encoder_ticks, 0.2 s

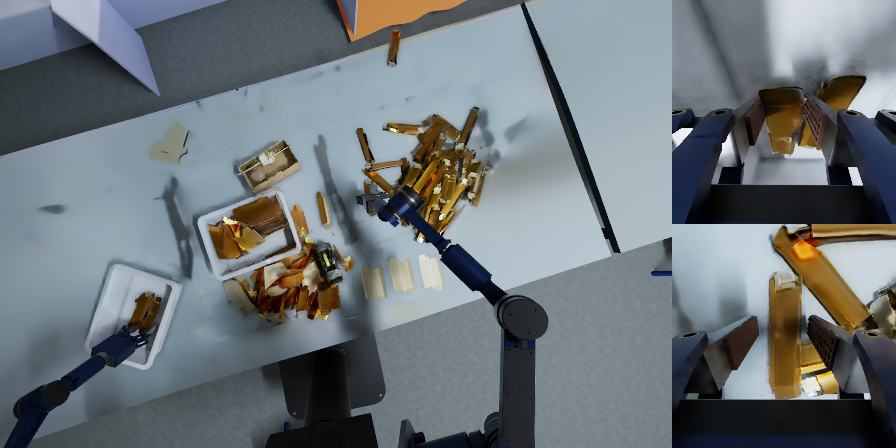R joints -10 60 -48 89 55 39, 674 -307 21, 35 -2 -94, -6 -100 0, 51. L joints 45 -15 -106 49 -31 46, 365 585 32, 23 -15 -96, 51 86 -1, 37. Camera 515 -140 1133, 7 -2 -100, -20 -98 0
1935,2736,1501,3055,2673,2495,51,2559,1878,838,2603,1697,2573,37

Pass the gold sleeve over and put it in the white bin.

1933,2738,1503,3055,2671,2495,11,2564,1883,841,2601,1703,2575,52
